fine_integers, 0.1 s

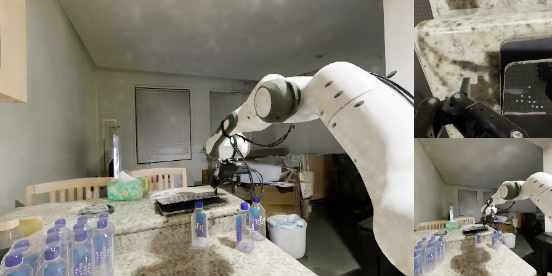R 702 -346 168, 24 -10 -96, 46 89 2, 89. Camera 41 409 439, 71 -70 1, -70 -71 -3
70187,-34559,16769,6904,27933,-611,8860

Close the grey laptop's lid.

70805,-35708,14611,5914,28465,-681,8866
